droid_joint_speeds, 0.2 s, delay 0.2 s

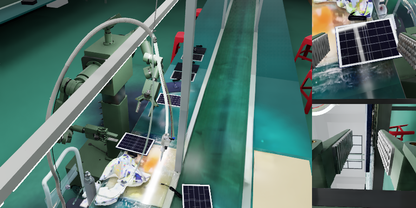R joints 79 -71 -23 69 -91 -119 38, 127 -260 16, 100 0 0, 0 0 -100, 34. L joints -129 -122 152 -86 -38 90 14, 295 -187 198, -11 -62 -77, -98 18 0, 84. Camera 865 -1539 1277, -28 78 -56, 94 34 0

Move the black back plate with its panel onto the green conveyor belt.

[0.03, 0.01, 0.01, 0.03, 0.01, 0.03, -0.01, 0.58, 0.00, 0.00, 0.00, 0.00, 0.00, 0.00, 0.00, 0.00]
